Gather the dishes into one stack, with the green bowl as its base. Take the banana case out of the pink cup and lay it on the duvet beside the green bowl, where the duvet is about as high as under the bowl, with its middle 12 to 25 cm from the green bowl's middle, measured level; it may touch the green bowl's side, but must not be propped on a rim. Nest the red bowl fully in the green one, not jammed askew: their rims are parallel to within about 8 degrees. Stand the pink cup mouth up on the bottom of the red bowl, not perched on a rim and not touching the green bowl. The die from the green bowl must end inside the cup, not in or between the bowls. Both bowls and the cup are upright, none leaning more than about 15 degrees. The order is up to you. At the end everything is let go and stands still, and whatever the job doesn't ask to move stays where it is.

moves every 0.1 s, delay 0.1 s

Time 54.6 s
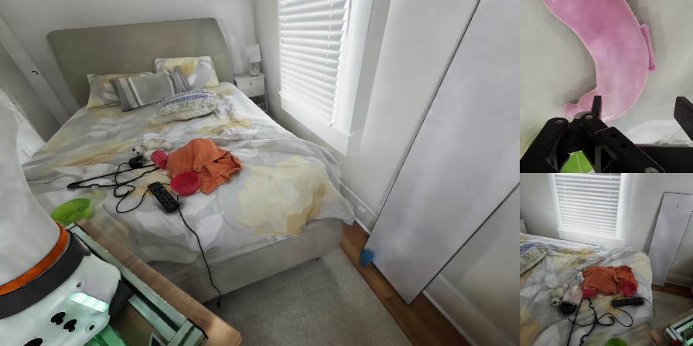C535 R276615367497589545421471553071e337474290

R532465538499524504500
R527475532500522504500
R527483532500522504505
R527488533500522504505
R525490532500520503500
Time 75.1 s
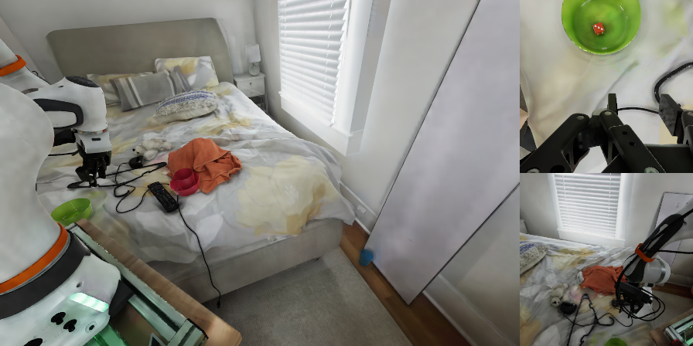C535 R346604395462593497500503600046e382450332

R462509494499494481495
R465511496499495482500
R464514497499495482495
R465515498499495483495
R467515499498495484500e464519499
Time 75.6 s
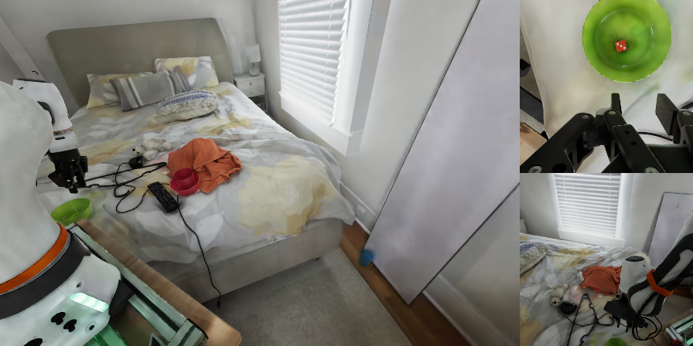C535 R331606389482598491493508599038e372453329

R476511502499496488500
R480509503499497489495
R484508504499497490495
R484506503499497491500
R484505503500497492500
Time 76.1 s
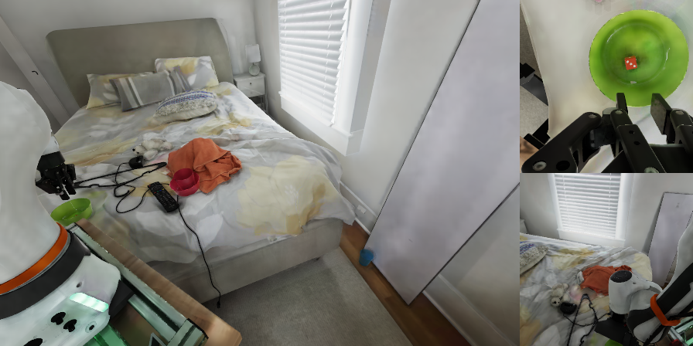C535 R322611386497599487488513599031e362458329

R486504503500498493500
R488503503500498494500
R489501503500498494500
R490501504501498494500
R490500503501498494500
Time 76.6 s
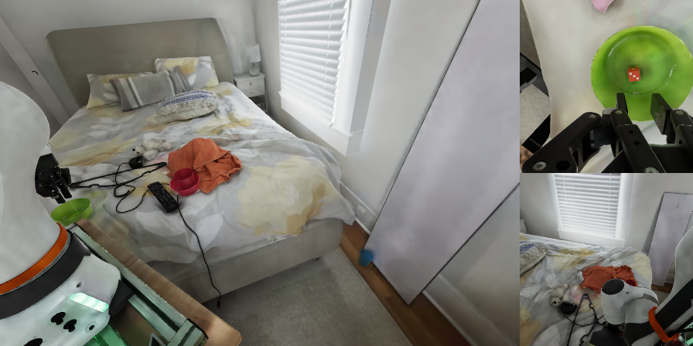C535 R317614385503599485487515598031e357462329

R491500503501498495500
R494498504501499496500
R496497505501499497500
R498496505501500497500
R499495505502500497500
